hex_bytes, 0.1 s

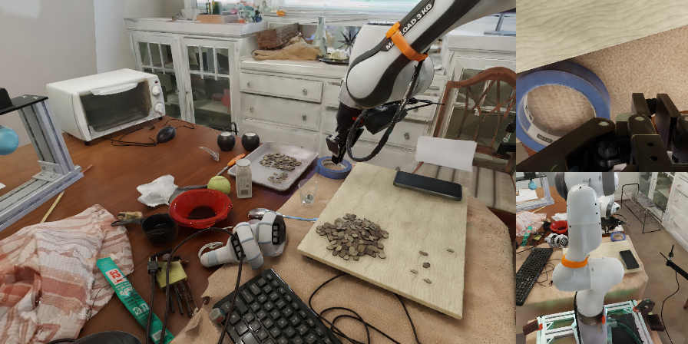R 219 395 742, -10 98 15, -77 1 -64, 13. Camera 501, 0 51 86, 100 0 0

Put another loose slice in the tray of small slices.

7538408238057E9822FFE
